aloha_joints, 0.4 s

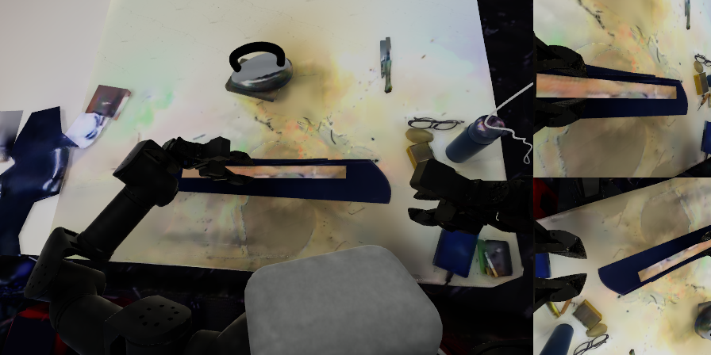R joints 55 -103 -76 -145 -107 72 -4, 291 -192 176, 21 28 -94, 91 -40 8, 25. L joints -26 70 -35 -114 19 27 -62, 407 221 49, 6 -57 -82, -100 -3 -5, 36. Camera 156 2 854, 27 20 -94, 6 -98 -19
[-0.461, 1.216, -0.616, -1.993, 0.326, 0.478, -1.086, 0.39, 0.958, -1.798, -1.325, -2.538, -1.859, 1.262, -0.075, 0.27]

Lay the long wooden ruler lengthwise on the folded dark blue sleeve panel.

[-0.487, 1.169, -0.647, -2.030, 0.294, 0.517, -1.089, 0.24, 0.958, -1.798, -1.325, -2.538, -1.859, 1.262, -0.075, 0.28]
